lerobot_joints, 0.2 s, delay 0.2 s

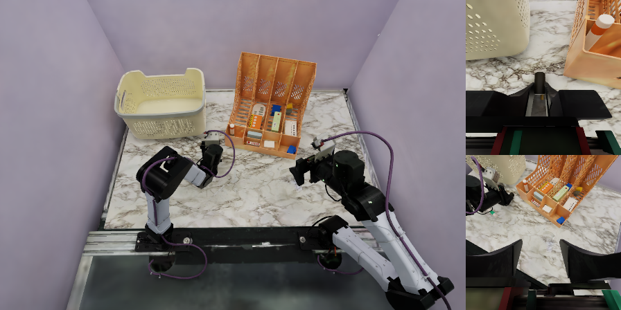R joints 26 33 44 -36 0 0, 207 -197 231, 81 40 -43, 45 -89 1, 85. L joints -35 110 37 47 -34 -15, 397 132 24, 93 2 -36, 2 -100 -1, 25. Camera -173 45 944, 50 -1 -86, -1 -100 0
{"right_j1.pos": 26.3, "right_j2.pos": 32.5, "right_j3.pos": 44.0, "right_j4.pos": -36.3, "right_j5.pos": 0.2, "right_j6.pos": -0.4, "right_grip.pos": 99, "left_j1.pos": -35.4, "left_j2.pos": 109.6, "left_j3.pos": 37.2, "left_j4.pos": 46.8, "left_j5.pos": -34.1, "left_j6.pos": -14.7, "left_grip.pos": 29}

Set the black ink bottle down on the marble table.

{"right_j1.pos": 26.3, "right_j2.pos": 32.5, "right_j3.pos": 44.0, "right_j4.pos": -36.3, "right_j5.pos": 0.2, "right_j6.pos": -0.4, "right_grip.pos": 100, "left_j1.pos": -39.5, "left_j2.pos": 96.1, "left_j3.pos": 50.9, "left_j4.pos": 8.3, "left_j5.pos": -35.9, "left_j6.pos": -28.3, "left_grip.pos": 21}
